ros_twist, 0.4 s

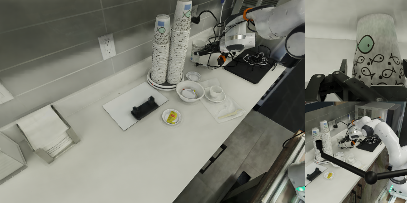R 819 -257 72, 84 21 -51, -24 97 0, 88. Camera 269 607 620, 50 -43 -75, -63 -78 3

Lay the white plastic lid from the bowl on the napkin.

twist: {linear: {x: -0.096, y: -0.024, z: 0.015}, angular: {x: 0.00, y: 0.07, z: -0.01}}
gripper: {position: 0.088}
